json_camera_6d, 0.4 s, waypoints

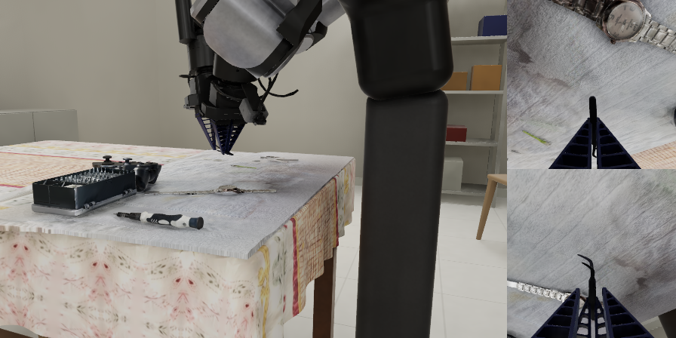R -73 -51 915, 8 100 3, 88 -8 47, 25. L -59 -39 893, -12 91 40, -88 8 -47, 7. Camera 196, 0 -98 -18
{"right": {"position": [-0.073, -0.051, 0.915], "rotation": [-0.471, 0.013, 0.882, 0.879, -0.080, 0.470], "gripper": 0.025}, "left": {"position": [-0.059, -0.039, 0.893], "rotation": [0.456, 0.409, -0.790, -0.881, 0.085, -0.465], "gripper": 0.007}}

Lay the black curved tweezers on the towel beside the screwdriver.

{"right": {"position": [-0.043, -0.060, 1.027], "rotation": [-0.761, 0.047, 0.647, 0.637, -0.135, 0.759], "gripper": 0.025}, "left": {"position": [-0.089, 0.001, 0.767], "rotation": [0.742, 0.353, -0.570, -0.644, 0.139, -0.753], "gripper": 0.000}}
